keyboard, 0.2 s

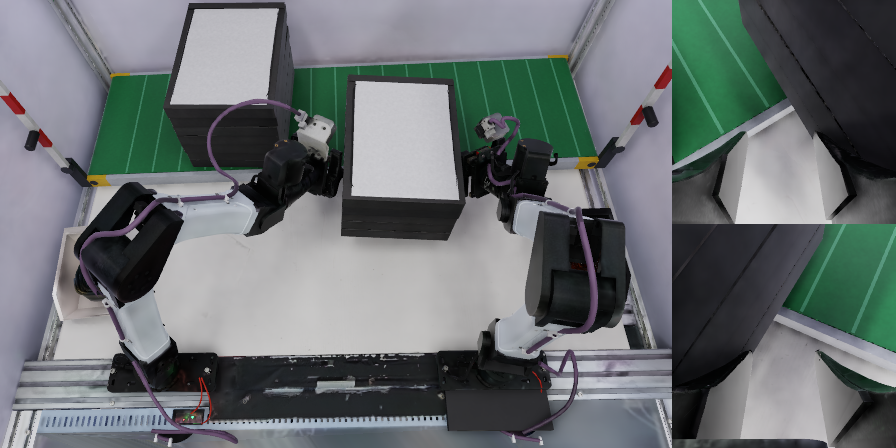R 227 859 567, -46 41 79, 88 10 46, 52. L -46 844 573, 48 40 78, 86 -4 -51, 54. Camera 953, -3 89 46, 100 4 0

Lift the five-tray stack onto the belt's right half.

R> d27 f2 w44 k1 e1 j1 L> d32 f2 w40 j1
